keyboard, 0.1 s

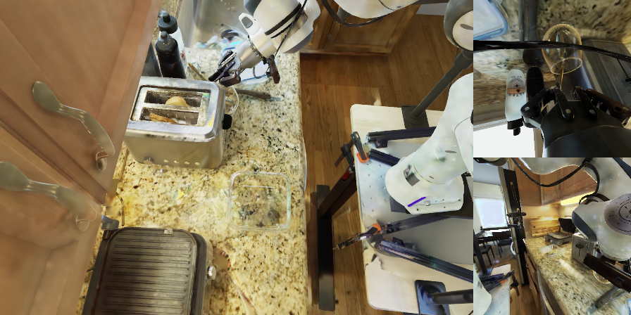R -65 704 619, -75 63 -20, 11 -18 -98, 29. Camera 828, 0 89 46, 100 0 0

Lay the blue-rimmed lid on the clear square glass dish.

> d3 r10 w3 i2 q3 l1
